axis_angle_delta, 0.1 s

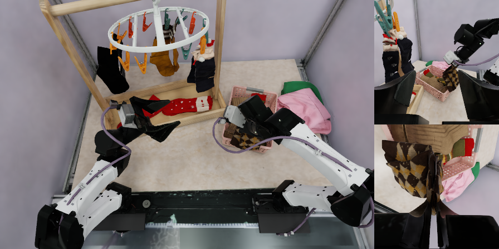R 240 -215 207, 54 0 -84, 79 -35 51, 9. L 218 96 354, 37 -84 39, -92 -40 2, 83. Camera -158 16 955, 48 4 -88, 0 -100 -4

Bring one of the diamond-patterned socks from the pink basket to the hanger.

right position: 1.3 -0.1 -2.1; rotation: -0.18 0.85 0.49 3.0; gripper: 0.0
left position: 0.0 0.0 0.0; rotation: -0.32 0.67 0.67 0.1; gripper: 8.3
